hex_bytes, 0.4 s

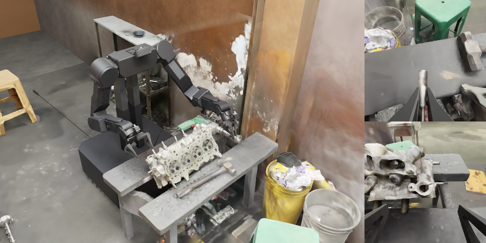R -200 1102 1338, 62 38 -69, -75 2 -66, 99. L 291 1112 1488, 38 69 -62, -86 1 -52, 11. Camera 1219, 0 56 83, 100 0 0

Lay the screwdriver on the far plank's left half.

80080080080080080001B8FD891BDF7D57F4823FFF
